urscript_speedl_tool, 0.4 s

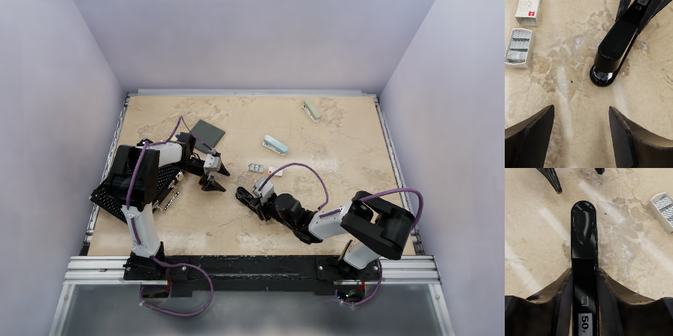R 12 909 352, -70 41 59, 65 0 76, 23. L -97 914 437, 91 38 -17, -18 -1 -98, 61. Camera 957, 0 88 47, 100 0 0

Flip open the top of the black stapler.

speedl(in_tool([0.063, 0.040, -0.007, 0.38, 0.01, -0.16]), a=5) # right
rq_move(229) # right
speedl(in_tool([0.000, 0.000, 0.000, 0.00, 0.00, 0.01]), a=5) # left
rq_move(76) # left
